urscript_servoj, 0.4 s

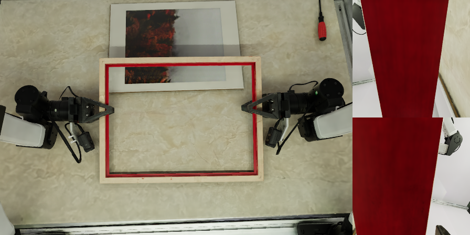R joints 7 134 46 87 -86 -108, 337 -191 73, -5 100 0, -29 -1 96, 46. L joints -7 135 48 82 84 108, 346 187 62, -2 -100 -1, 22 0 -98, 20. Camera 141 9 758, 25 -1 -97, -4 -100 0
servoj([0.1200, 2.3333, 0.8085, 1.5163, -1.5063, -1.8823]) # right
rq_move(130) # right
servoj([-0.1202, 2.3610, 0.8399, 1.4322, 1.4694, 1.8838]) # left
rq_move(202) # left

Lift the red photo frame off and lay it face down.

servoj([0.0238, 2.3269, 0.7392, 1.5615, -1.4551, -1.8406]) # right
servoj([-0.1175, 2.3408, 0.8396, 1.3926, 1.4598, 1.9330]) # left
rq_move(232) # left
